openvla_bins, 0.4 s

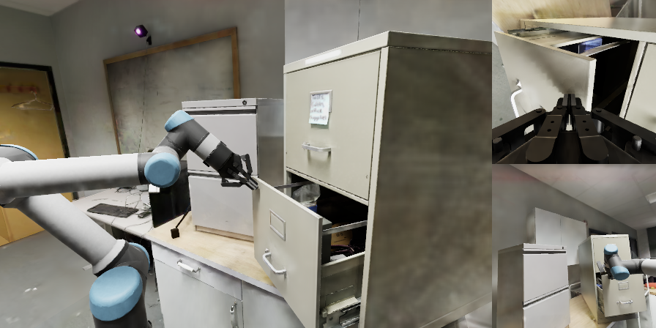R 18 62 754, 75 64 16, 63 -77 8, 1. Camera 650, -4 -97 -23

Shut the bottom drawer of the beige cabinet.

144 126 134 128 128 128 0
